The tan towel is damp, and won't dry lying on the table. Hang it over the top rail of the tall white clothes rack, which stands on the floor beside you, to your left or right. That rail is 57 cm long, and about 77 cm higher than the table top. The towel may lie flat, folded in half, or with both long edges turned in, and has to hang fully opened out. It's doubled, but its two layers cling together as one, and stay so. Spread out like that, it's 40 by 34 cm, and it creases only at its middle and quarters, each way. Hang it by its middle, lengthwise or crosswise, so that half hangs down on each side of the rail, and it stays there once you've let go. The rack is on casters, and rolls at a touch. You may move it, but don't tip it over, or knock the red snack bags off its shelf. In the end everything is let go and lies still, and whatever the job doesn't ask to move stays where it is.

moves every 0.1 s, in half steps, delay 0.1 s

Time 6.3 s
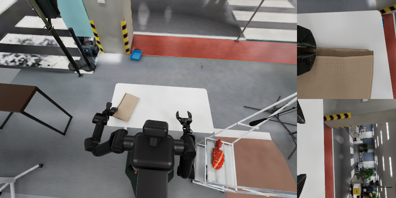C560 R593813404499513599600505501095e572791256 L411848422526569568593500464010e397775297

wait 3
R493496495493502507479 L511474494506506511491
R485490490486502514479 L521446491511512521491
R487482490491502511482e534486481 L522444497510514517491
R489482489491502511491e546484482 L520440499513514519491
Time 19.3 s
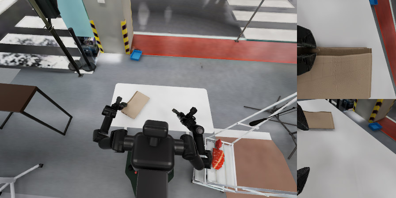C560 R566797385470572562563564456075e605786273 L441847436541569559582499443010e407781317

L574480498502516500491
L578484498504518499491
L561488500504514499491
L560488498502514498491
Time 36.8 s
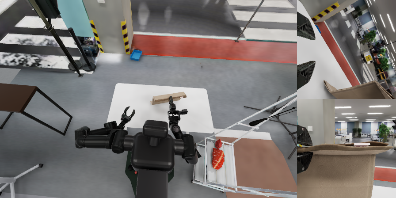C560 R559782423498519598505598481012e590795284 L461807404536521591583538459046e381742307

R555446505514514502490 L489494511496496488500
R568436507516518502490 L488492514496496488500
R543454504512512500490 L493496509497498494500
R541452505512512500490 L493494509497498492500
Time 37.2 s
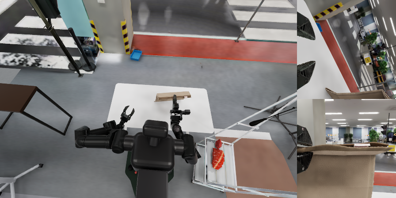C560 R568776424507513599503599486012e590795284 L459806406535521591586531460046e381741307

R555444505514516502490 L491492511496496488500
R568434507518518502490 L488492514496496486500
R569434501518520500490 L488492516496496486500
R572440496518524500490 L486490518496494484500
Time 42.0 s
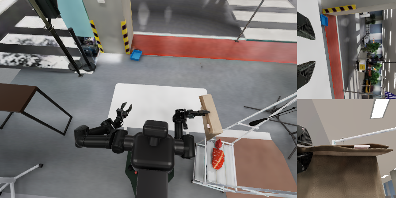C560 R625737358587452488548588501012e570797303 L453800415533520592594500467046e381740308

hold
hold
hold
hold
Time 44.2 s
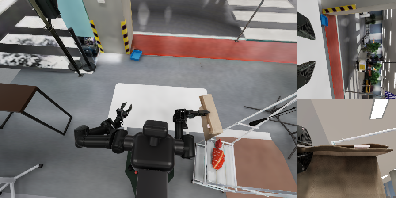C560 R625734358587452488548588499012e571797304 L453800415533520592594500467046e381740308

R506388487504504499490
R506388487504504499490
R506388487e538482545
R508390487504504499490e545478551
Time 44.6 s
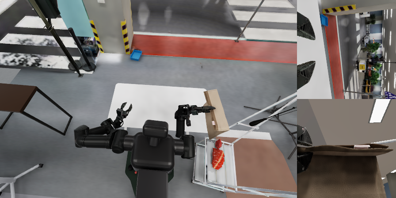C560 R627709356586452484549587497012e575794312 L453800415533520592594500467046e381740308

R508388485
R508390487504504501490
R510390481504504499490
R513392478504504499490e543456563
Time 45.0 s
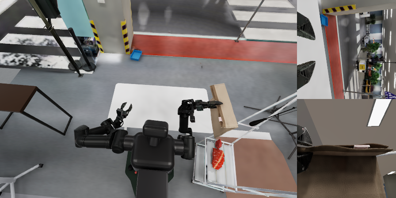C560 R629690354586452482549587496012e581789322 L453800415533520592594500467046e381740308

R514392472e549448562
R512388472504504497490
R512390470504504497490
R514392472502504500490
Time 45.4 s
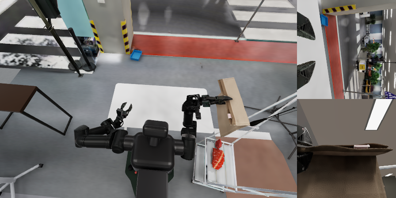C560 R632665349585451479549587495012e589776336 L453801415533520592594500467046e381740308

R514392470504504499490
R516390470504504499490e530414561
R519392473502504500490e531408554
R518394471502506500490
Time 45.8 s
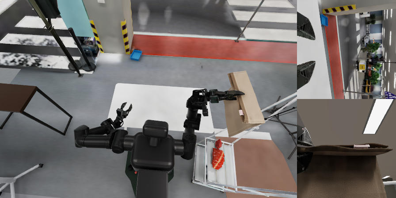C560 R635646345584451477549587494012e593763346 L453801415533520592594500467046e381740308

R524398467502506500490
R531402462502506500490
R542410452502506498490
R547414447502506498490
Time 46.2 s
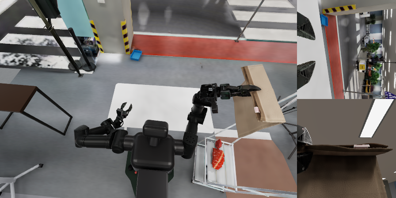C560 R640627337582449473551586492012e598745353 L453801415533520592594500467046e381740308

R553420441502506500490
R555420440500506500490
R555420440500508500490
R555420442502508500490
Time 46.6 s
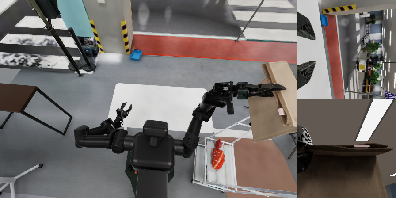C560 R650610326580448469551585489012e604730353 L453801415533520592594500467046e381740308

R557424444502506500490
R559426444500506500490
R558444448
R554460454500504500490
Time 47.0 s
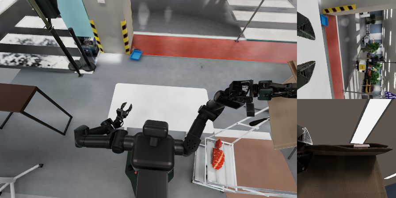C560 R661596314578448466551585487012e609717349 L453801415533520592594500467046e381740308

R549468461
R554476465500504500490
R560480462
R563486461500504500490
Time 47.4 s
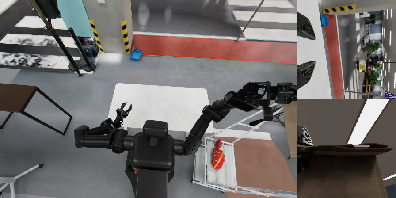C560 R673590305576447463552584485012e615710344 L453801415533520592594500467046e381740308

R561488460
R564488463500502500490
R564488463500504500490
R566492463
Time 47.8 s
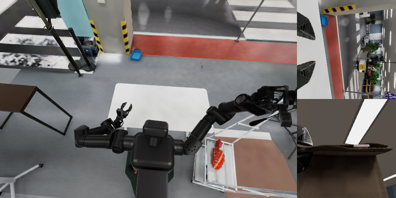C560 R683588298574446461552584484012e618706340 L453801415533520592594500467046e381740308

R568494467
R564496467500502500490
R565498471
R569502475e509478479
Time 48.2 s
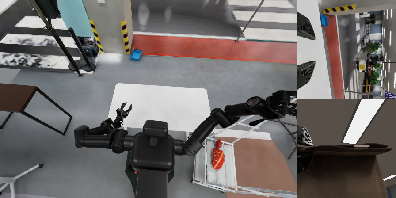C560 R696586291573445460552583482012e622703334 L453801415533520592594500467046e381740308

R565504475
R565510475501500504490
R567512475
R554512481
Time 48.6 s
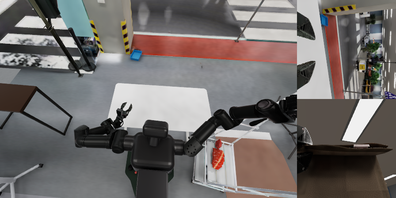C560 R708587285574446459552584482012e624700330 L453801415533520592594500467046e381740308

R541530487503500504490
R533546492503500506490
R518564502503500510490
R497572504503500510490
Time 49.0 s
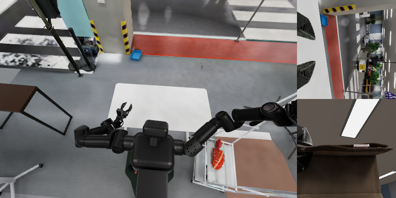C560 R714598282576451458547587484012e626704330 L453801415533520592594500467046e381740308

R489558511503500508490
R484558516503500510490
R478564519504498512490
R476560517503498510490
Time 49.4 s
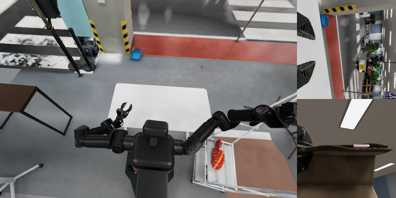C560 R711608283579457456542590486012e625712334 L453801415533520592594500467046e381740308

R474560518504500512490
R472566518504500516490
R472558520504498514490
R466556519504498512490
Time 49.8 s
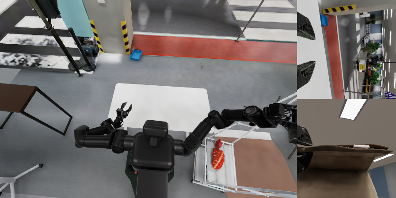C560 R706621285582465455533594488012e621720339 L453801415533520592594500467046e381740308

R460558521504498514490
R466548521504500512490
R460540521503500508490
R451540527503498508490
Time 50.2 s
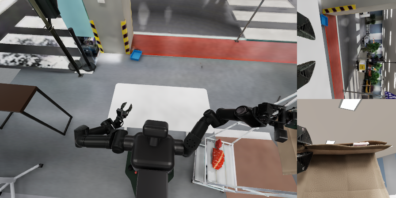C560 R699631288585474454525596491012e617726344 L453801415533520592594500467046e381740308

R459530524503498506490
R453522524
R443526528501498504490
R453518526
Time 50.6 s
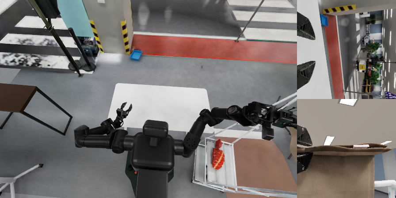C560 R689637291586478454521598493012e612731347 L453801415533520592594500467046e381740308

R455522524
R449536525500500502490
R459526524
R465532523
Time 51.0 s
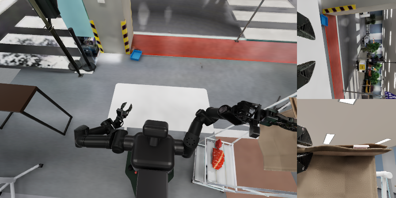C560 R680642294586479453520598493012e608738349 L453801415533520592594500467046e381740308

R460548521
R474538520
R480542515498498498490
R478558513497498496490
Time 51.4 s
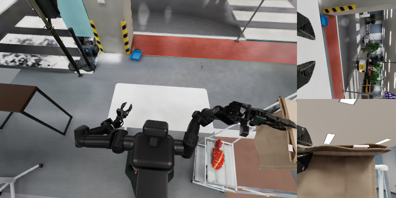C560 R673652297586478454521597493012e602750348 L453801415533520592594500467046e381740308

R481570513497498492490
R491572511495498491490e478606453
R499574508494500489490e483612434
R504572503492502487490
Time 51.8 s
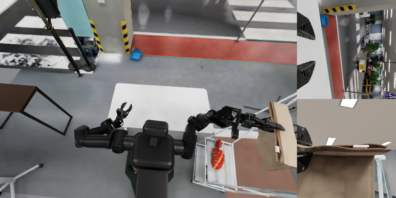C560 R671663297584471454528596492012e598764343 L453801415533520592594500467046e381740308

R507546507493500493490
R510542503495500495490e498558440
R510538499497498490490e502558427
R514542500493500491490
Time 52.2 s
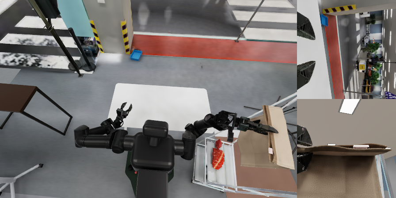C560 R672673297581462455537592489012e595778330 L453801415533520592594500467046e381740308

R511526505493500495490
R513526504496500499490e508526451
R510522503497500496490e515526444
R510520503496500497490
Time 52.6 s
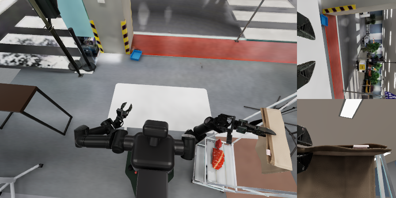C560 R674677297580459456539591487012e595784322 L453801415533520592594500467046e381740308

R511518505496500497490
R510518503e507516459
R513520504498498498490e514514452
R508514503
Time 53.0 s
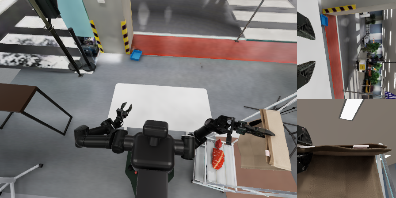C560 R675679296579456456542590486012e596787315 L453801415533520592594500467046e381740308

R508514503498500498490
R506510503e505504479
R507508505e508502481
R503502506
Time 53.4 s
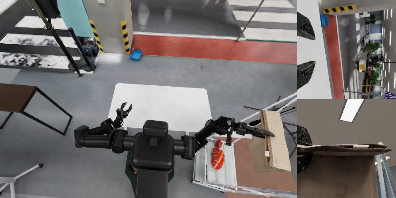C560 R676681296578455456543589485012e597788310 L453801415533520592594500467046e381740308

R503504506
R503504504
R503504504
R502502502
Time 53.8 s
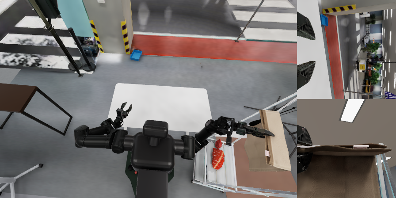C560 R676681297578455457543589485012e597788310 L453801415533520592594500467046e381740308

hold
hold
hold
hold
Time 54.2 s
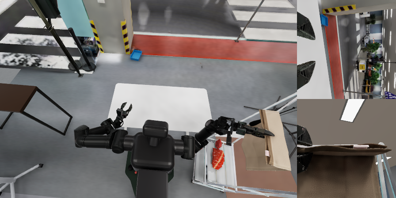C560 R676681297578455457543589485012e597788310 L453801415533520592594500467046e381740308

hold
hold
hold
hold
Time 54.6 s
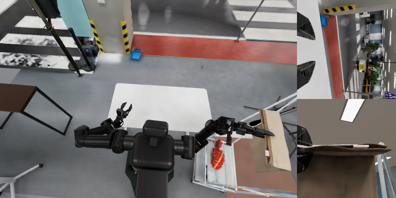C560 R676681297578455457543589485012e597788310 L453801415533520592594500467046e381740308

hold
hold
hold
hold
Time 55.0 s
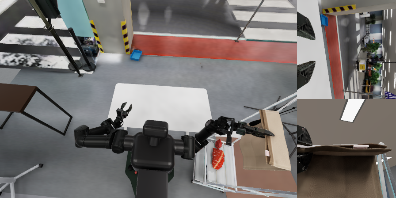C560 R676681297578455457543589485012e597788310 L453801415533520592594500467046e381740308

hold
hold
hold
hold
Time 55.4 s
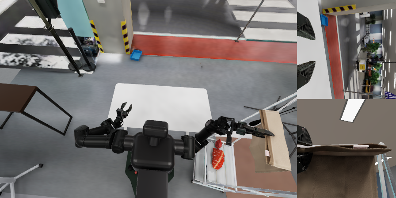C560 R676681297578455457543589485012e597788310 L453801415533520592594500467046e381740308

hold
hold
hold
hold
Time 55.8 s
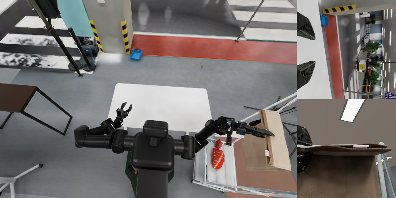C560 R676681297578455457543589485012e597788310 L453801415533520592594500467046e381740308

hold
hold
hold
hold
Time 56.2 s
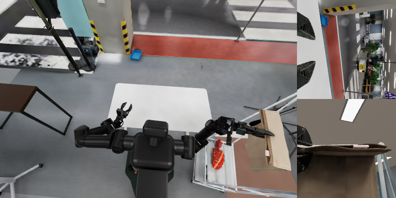C560 R676681297578455457543589485012e597788310 L453801415533520592594500467046e381740308

hold
hold
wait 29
R494492503504500512490
R491486505507500523490
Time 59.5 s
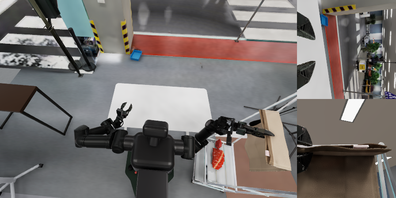C560 R677682297580459457538591485012e599786312 L453801415533520592594500467046e381740308

R480472503511498525490
R480472505513498524490
R478470503513500522490
R480472505511500525490
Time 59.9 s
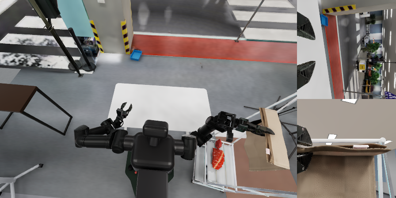C560 R674678299587479455519598492012e605776324 L453801415533520592594500467046e381740308

R482472504511498525490e501414599
R482472504513498524490e484406607
R491486505512496515490
R496490503504498503490
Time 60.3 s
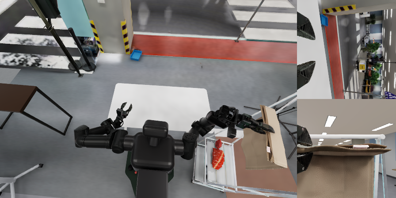C560 R671674299589496454504600499012e607763337 L453801415533520592594500467046e381740308

hold
hold
hold
hold
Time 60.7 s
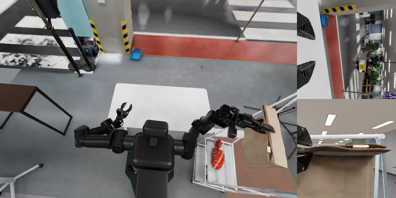C560 R671673299589496454503600498012e607761339 L453801415533520592594500467046e381740308

hold
hold
hold
hold
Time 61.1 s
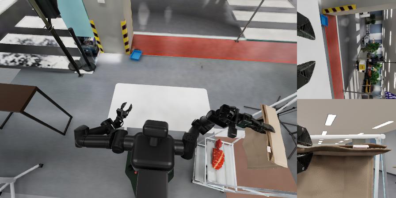C560 R671673299589496454503600498012e607761339 L453801415533520592594500467046e381740308

hold
hold
hold
hold
